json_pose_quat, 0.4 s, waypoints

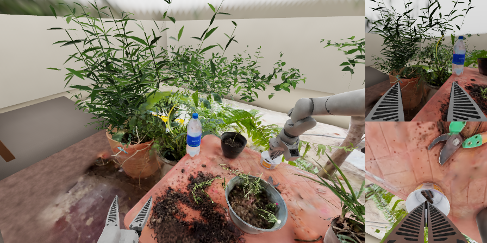R 643 -481 66, 31 -12 -94, 7 99 -11, 4. L 358 209 136, 99 0 -14, 0 -100 0, 119. Base. Camera 50 24 685, 84 0 -54, 0 -100 0
{"right": {"position": [0.643, -0.481, 0.066], "rotation": [0.159, 0.023, 0.985, -0.059], "gripper": 0.004}, "left": {"position": [0.358, 0.209, 0.136], "rotation": [0.001, 0.756, -0.001, 0.655], "gripper": 0.119}, "base": [0.000, 0.000, 0.000]}

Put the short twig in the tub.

{"right": {"position": [0.644, -0.481, 0.047], "rotation": [0.159, 0.023, 0.985, -0.060], "gripper": 0.003}, "left": {"rotation": [0.001, 0.757, 0.000, 0.654]}}
